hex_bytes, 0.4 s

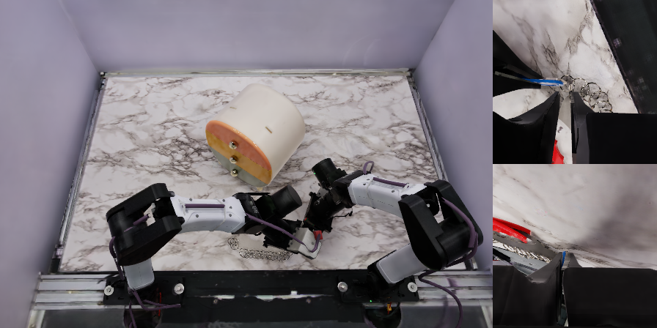R 150 946 313, -45 89 -11, 83 37 -42, 4. L 117 929 275, 62 75 -21, -43 11 -89, 15. Camera 965, 0 87 49, 100 0 0

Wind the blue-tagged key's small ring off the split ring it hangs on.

800800800800800800FFF8037F68158015C2805D95
